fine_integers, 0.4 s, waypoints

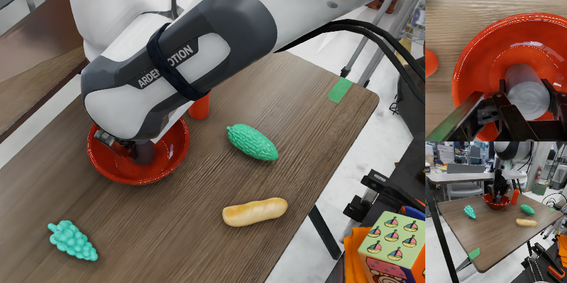R 682 53 42, 0 -1 -100, -6 100 -1, 43. Camera 308 346 724, 35 -44 -83, -79 -62 0
68196,5263,4181,959,-31395,107,4326

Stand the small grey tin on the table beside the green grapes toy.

68025,5389,5870,840,-31368,64,324
